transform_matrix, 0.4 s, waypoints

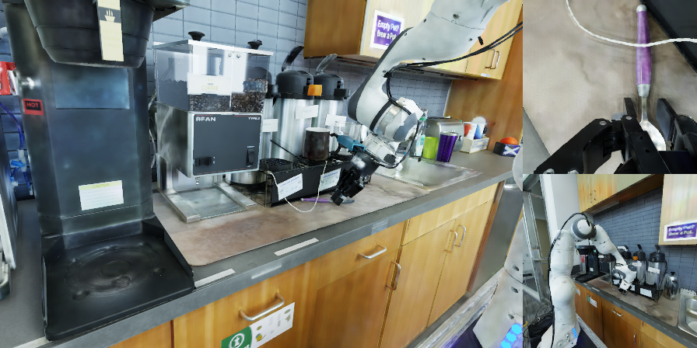R 494 -103 19, 30 40 -86, 81 -59 1, 27. Camera -32 623 345, 75 -60 -29, -61 -79 6
matrix: 0.506 0.807 0.305 0.494 0.701 -0.590 0.400 -0.103 0.502 0.011 -0.865 0.019; gripper: 0.027

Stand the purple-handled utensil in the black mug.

matrix: 0.536 0.788 0.302 0.497 0.684 -0.615 0.392 -0.100 0.495 -0.004 -0.869 0.018; gripper: 0.026
